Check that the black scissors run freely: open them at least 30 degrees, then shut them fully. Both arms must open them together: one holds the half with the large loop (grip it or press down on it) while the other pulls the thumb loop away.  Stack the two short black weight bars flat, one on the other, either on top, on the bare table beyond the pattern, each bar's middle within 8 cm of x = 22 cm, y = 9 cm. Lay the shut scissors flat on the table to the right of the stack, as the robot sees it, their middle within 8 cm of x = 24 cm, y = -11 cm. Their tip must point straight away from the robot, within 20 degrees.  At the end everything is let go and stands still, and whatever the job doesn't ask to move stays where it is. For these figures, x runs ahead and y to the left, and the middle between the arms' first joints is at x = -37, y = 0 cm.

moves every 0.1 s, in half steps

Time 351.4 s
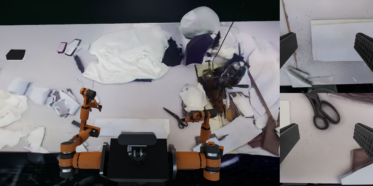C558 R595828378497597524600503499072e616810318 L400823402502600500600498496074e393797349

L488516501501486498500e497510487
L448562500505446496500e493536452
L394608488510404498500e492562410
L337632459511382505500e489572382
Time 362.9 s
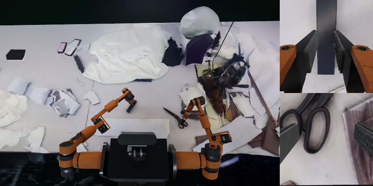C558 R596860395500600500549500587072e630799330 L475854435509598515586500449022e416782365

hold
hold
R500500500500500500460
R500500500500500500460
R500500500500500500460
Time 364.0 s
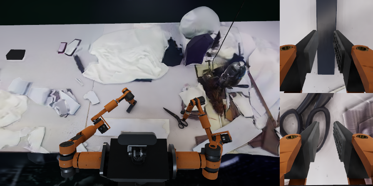C558 R596860395500600500550500587020e630799330 L475854435509598515586500449022e416782365

R501520503
R501524503
R499524502
R499518502
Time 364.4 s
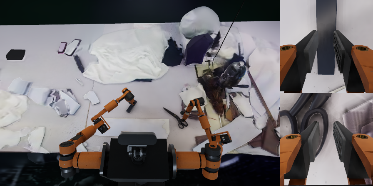C558 R596865396500600500550500587020e630800329 L475854435509598515586500449022e416782365

R499512502
R500506500500500500480
R500502500500498500480
R500500500500498500489
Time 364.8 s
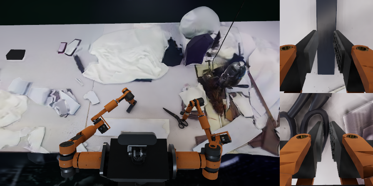C558 R596866396500600500549500587009e629800329 L475854435509598515586500449022e416782365

R500500500500500500491
R500500500500500500491
R500500500500500500491
R500488500
R500476500
R501474498
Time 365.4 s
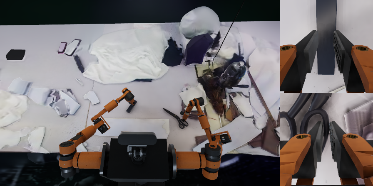C558 R596863395501600500549500587009e630800330 L475854435509598515586500449022e416782365

R498472499
R500472500
R499472502
R499472502
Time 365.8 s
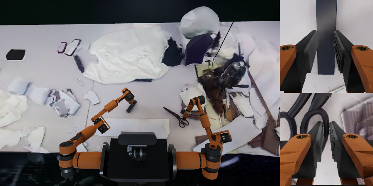C558 R596857396501600500549500587009e630798331 L475854435509598515586500449022e416782365

R499470502
R499470502
R500472500
R500484500
